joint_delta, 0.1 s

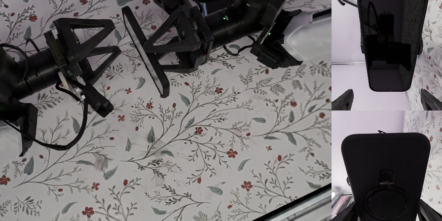R joints 31 131 66 66 -58 91, 365 -8 129, 2 100 1, 0 1 -100, 75. L joints -24 134 74 58 64 90, 416 44 135, 2 -100 0, 0 0 -100, 94. Camera 126 83 746, 23 -11 -97, -42 -91 1

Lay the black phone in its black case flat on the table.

R501493497494509497459 L500500500500500500501
